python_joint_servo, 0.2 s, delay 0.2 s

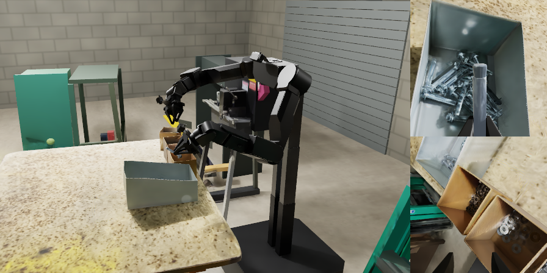R joints -72 37 80 -90 -112 -13 45, 516 -60 242, 21 71 -68, 46 -68 -57, 29. L joints 33 -18 -2 84 38 2 -64, 600 267 213, 77 -29 -57, -12 -94 32, 9. Camera 988 1687 817, -32 -88 -34, -94 34 0
right.servo_j([-1.260, 0.649, 1.391, -1.563, -1.953, -0.235, 0.783])
right.gripper.move(0.029)
left.servo_j([0.568, -0.320, -0.030, 1.473, 0.663, 0.038, -1.121])
left.gripper.move(0.009)

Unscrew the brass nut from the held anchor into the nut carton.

right.servo_j([-1.055, 0.399, 1.250, -1.553, -1.957, -0.290, 0.397])
right.gripper.move(0.031)
left.servo_j([0.529, -0.099, 0.252, 1.574, 0.854, 0.354, -1.097])
left.gripper.move(0.000)
